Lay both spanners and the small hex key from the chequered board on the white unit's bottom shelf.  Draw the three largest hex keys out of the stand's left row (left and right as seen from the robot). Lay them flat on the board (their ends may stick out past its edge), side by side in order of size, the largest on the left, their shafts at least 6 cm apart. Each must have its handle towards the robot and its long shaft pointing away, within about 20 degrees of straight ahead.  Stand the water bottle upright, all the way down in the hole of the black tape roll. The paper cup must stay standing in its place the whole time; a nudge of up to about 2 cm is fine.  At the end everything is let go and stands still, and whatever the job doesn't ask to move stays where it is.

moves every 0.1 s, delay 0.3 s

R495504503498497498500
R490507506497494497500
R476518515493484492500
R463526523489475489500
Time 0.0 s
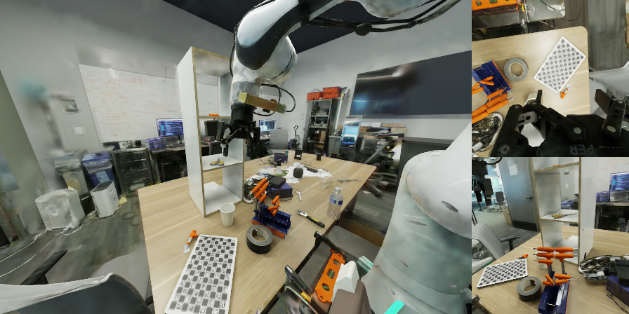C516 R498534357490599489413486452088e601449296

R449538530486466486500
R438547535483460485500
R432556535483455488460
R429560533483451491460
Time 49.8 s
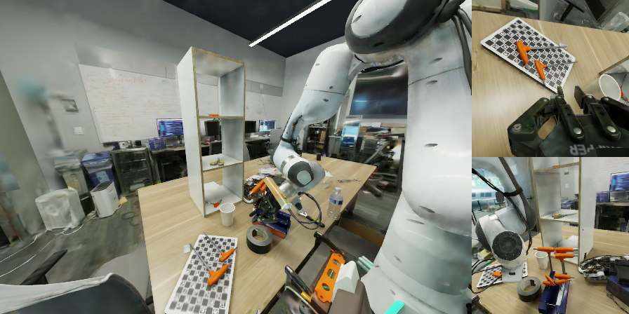C516 R516608378424564502473465590027e578457336

R536509547483543520500
R532512548483540519500e506518535
R526515544485535517500e503518533
R521516540486530515500
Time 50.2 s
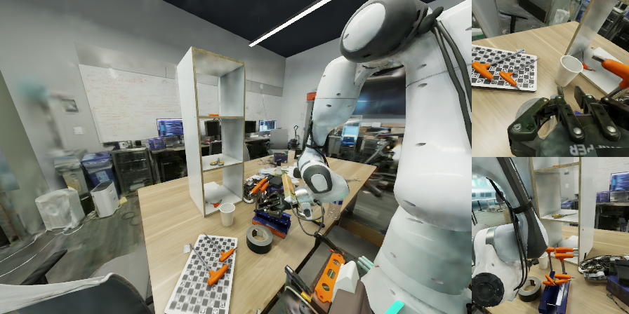C516 R527603392418547534524474594027e583458341

R513517529487521511500
R507517520489515508500
R503517509490508506500
R502518502491505504500
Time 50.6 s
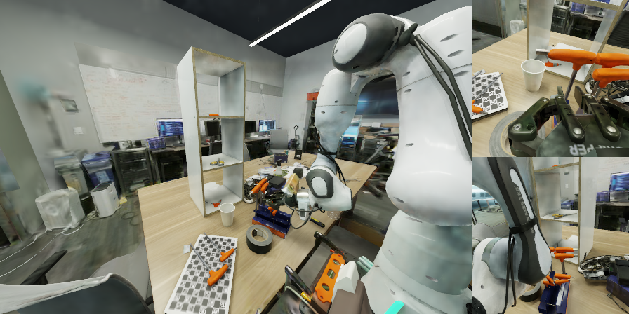C516 R535602407428536559559488580027e584460347

R502519497492502503500
R502519496492502502500
R502519495492501502500
R501518495492501502500
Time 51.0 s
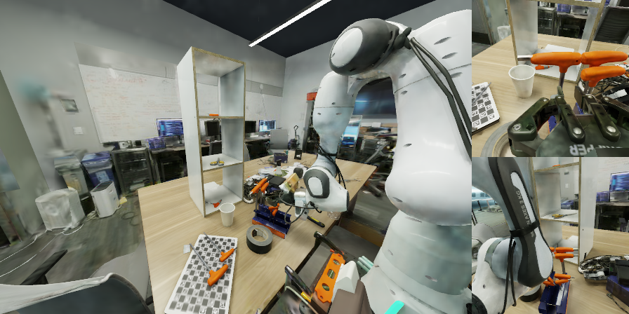C516 R535602412431534564566493575027e584462348

R501516496493501501500
R500512497495500500500
R500508498
R500503499
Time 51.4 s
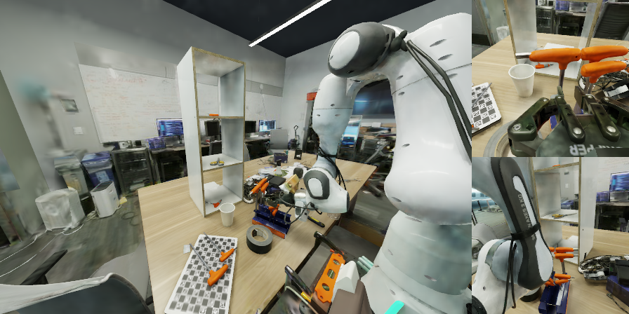C516 R536604411432535564567497574027e584463350

hold
R500498499
R500497499
R500497498
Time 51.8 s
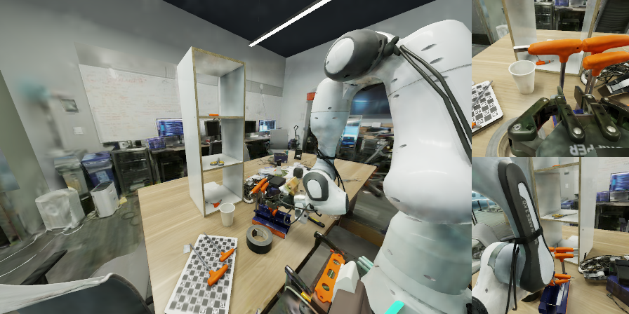C516 R536607411432537563568500573027e583464352

R500497499
R501496499
R501496499
R501496500
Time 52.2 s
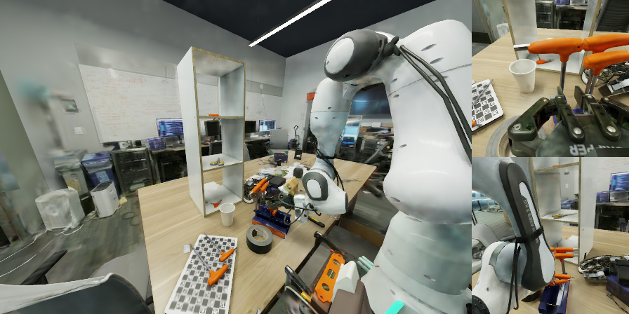C516 R536607411432538562567500574027e583464352

R501497500
R501497499
R501498498
R501499498
R501500498
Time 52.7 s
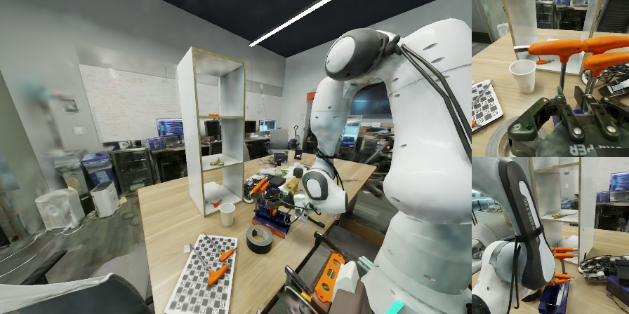C516 R536607411432538562567499574027e583464352

R501500498
hold
hold
hold
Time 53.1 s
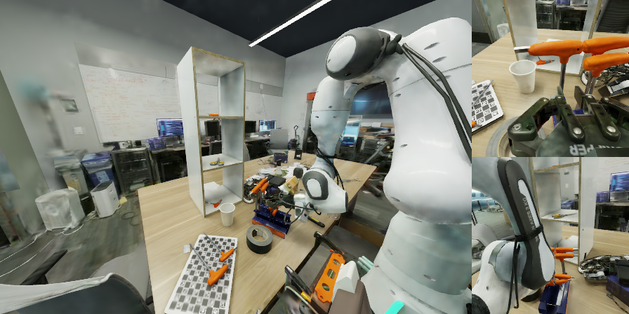C516 R536606411432538562567499574027e583464351

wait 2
R494503506
R488506511
R480511519
R472516525
R471522525
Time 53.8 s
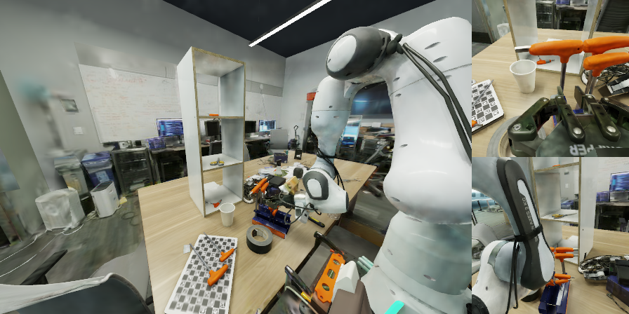C516 R536606411432538562567499574027e583464351

R472526522
R478526517
R483524513498502499500
R488521510498502499500
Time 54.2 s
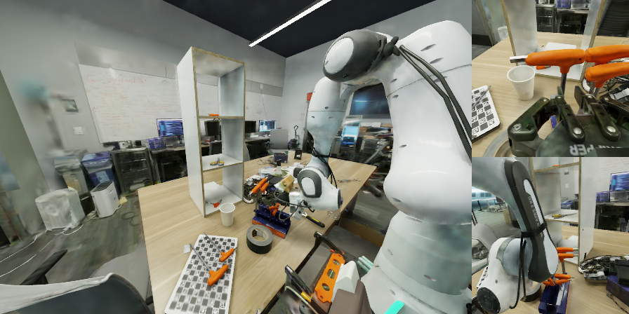C516 R531606416431536562567499575027e582465353

R491518507
R493516505e498511512
R493514504e499510511
R494514505
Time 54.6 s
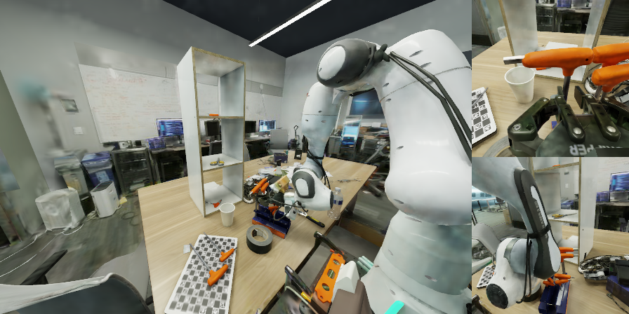C516 R527608419431536562567499575027e580468356

R496512505
R498510504
R500506502
R501502501501500498474
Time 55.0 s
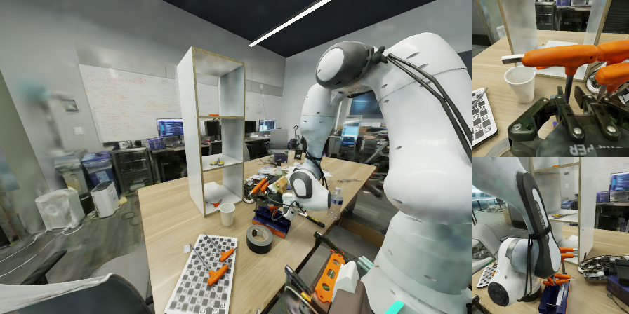C516 R526610419431537562567501574027e580469357

R502499500501500499474
R501497500501500499476
R501497499501500499486
R501497499501500500489e506498499
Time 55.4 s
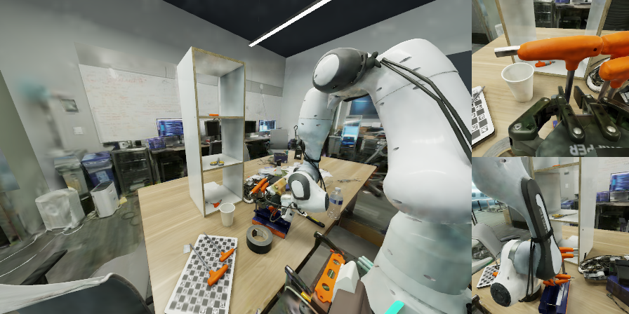C516 R525613420432538563568500574020e579471359

R501497499501500500489e506498499
R501497499500500500489
R501497499
R501497499
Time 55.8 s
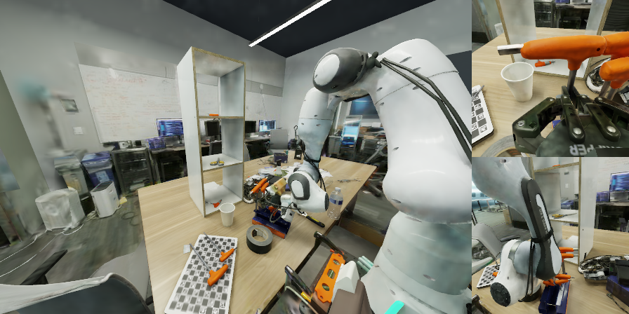C516 R525613420432538563568499574011e580471360

R501497499
R501497499
R501497499
R501497499
R501497499
R501497499
R501497499
R501497499
R500498499
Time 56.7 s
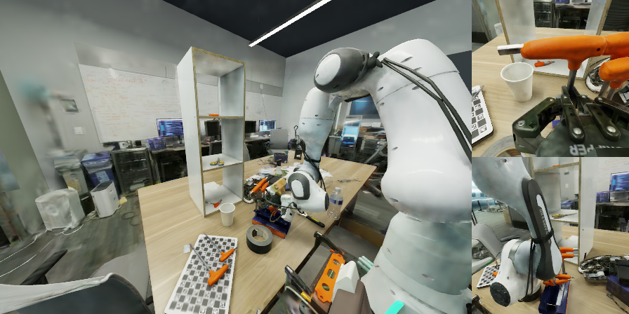C516 R525613420432538563568499573011e581471360

R500498499
hold
hold
hold
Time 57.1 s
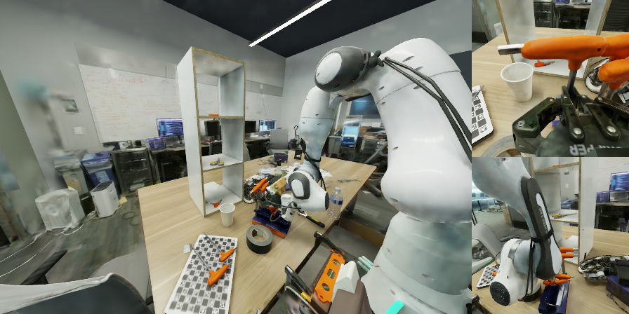C516 R526612420432538563568499573011e581470359

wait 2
R501494499501500501490
R501488498501500502490
R502476498501500503490
R502465498501500503490
R501455498501501503490
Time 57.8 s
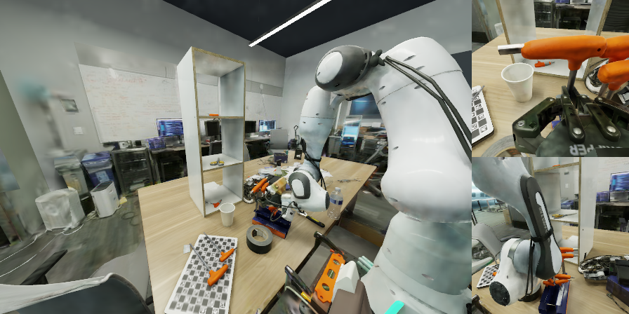C516 R526612420432538563568499574011e581469358

R500449499
R499445499
R498444498
R498452498
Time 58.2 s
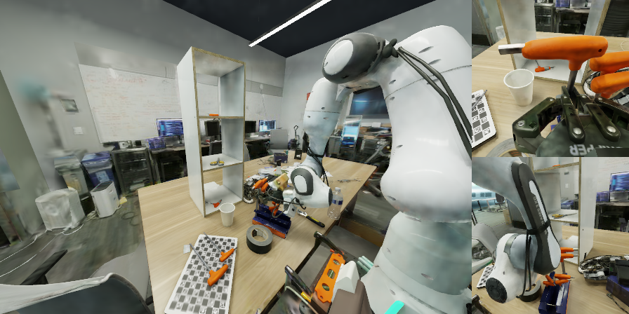C516 R527604420432537563567498574011e583465353

R497461498
R496475498
R494486499
R493494499498499503490
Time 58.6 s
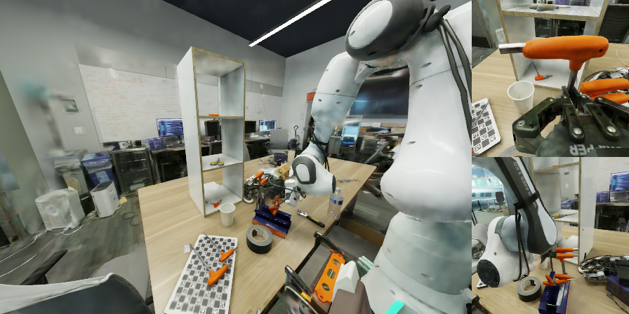C516 R528591420432536564568498573011e586457340

R492497500498499503490
R492498501498500503490
R493497503
R493497503
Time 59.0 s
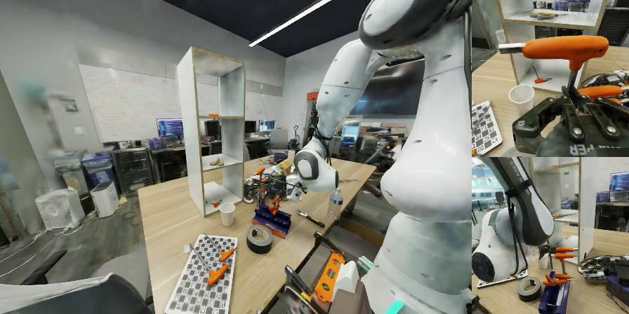C516 R528586419432536564568497574011e587454334

R494497503
R494497503
R496498503
R497499502
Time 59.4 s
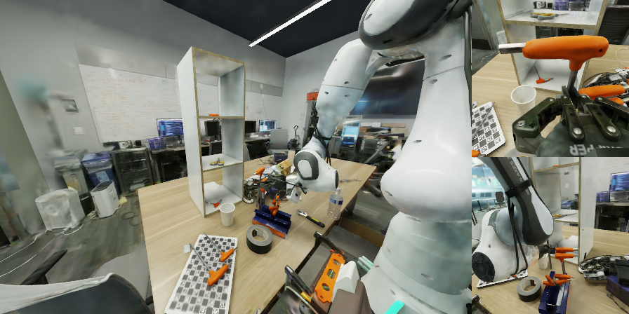C516 R528586418432536563568500573011e587454334

hold
hold
R501502501
R501502501
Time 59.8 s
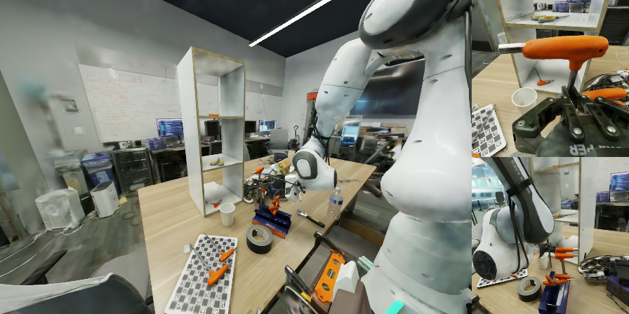C516 R526585419431535563568500574011e587454334

R501502501
R501502501
R501502501
R501502501
R501502501
R501502501
R500496500501499499490
R498490498501498498490
R488495491502490495490
R479499484504483492490
R468506475506475489490
R462513469507470486490
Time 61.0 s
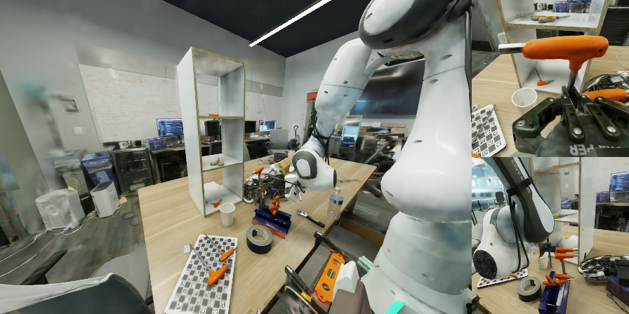C516 R526585419431536563567500574011e587454334

R456520462509465483490
R451525458510462481490
R445527450511458478490
R442527444513455476490
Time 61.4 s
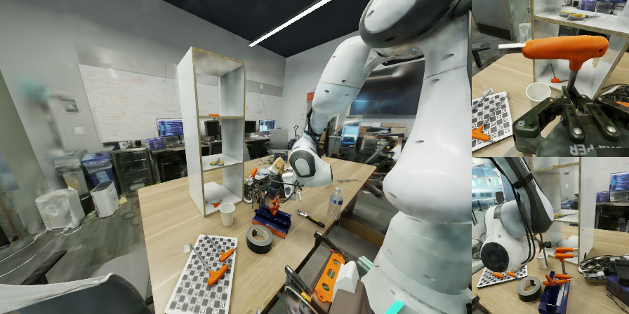C516 R517586412422540547548491587011e585454334

R439522437514454474490
R439517433515454474490
R441513430517455474490
R444510429518456474490
